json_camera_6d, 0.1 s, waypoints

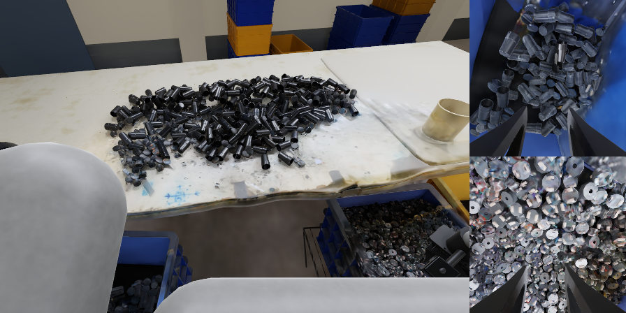R 485 263 559, 0 71 70, -52 -60 61, 33. L -316 445 487, -16 69 71, -92 15 -35, 37. Base. Camera 972, 0 -71 -71
{"right": {"position": [0.485, 0.263, 0.559], "rotation": [-0.855, 0.362, -0.372, -0.519, -0.600, 0.609], "gripper": 0.033}, "left": {"position": [-0.316, 0.445, 0.487], "rotation": [0.349, 0.708, -0.614, -0.924, 0.150, -0.352], "gripper": 0.037}, "base": [0.000, 0.000, 0.000]}

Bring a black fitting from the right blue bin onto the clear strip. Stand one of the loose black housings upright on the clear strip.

{"right": {"position": [0.484, 0.263, 0.559], "rotation": [-0.854, 0.363, -0.372, -0.520, -0.598, 0.610], "gripper": 0.034}, "left": {"position": [-0.288, 0.374, 0.461], "rotation": [0.348, 0.712, -0.610, -0.921, 0.136, -0.365], "gripper": 0.038}, "base": [0.000, 0.000, 0.000]}
